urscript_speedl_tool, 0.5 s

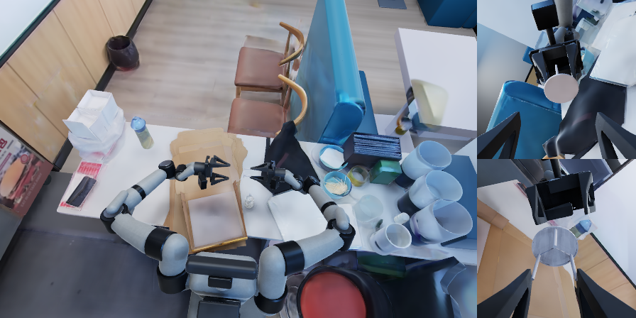R 75 975 518, -100 3 9, 4 -76 65, 37. L -34 956 513, 100 7 -7, -9 89 -44, 65. Camera 1186, 1 86 52, 100 -1 0

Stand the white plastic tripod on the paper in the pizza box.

speedl(in_tool([0.000, 0.006, 0.002, -0.09, 0.07, 0.00]), a=5) # right
rq_move(164) # right
speedl(in_tool([-0.012, -0.007, 0.022, 0.00, 0.03, 0.09]), a=5) # left
rq_move(71) # left
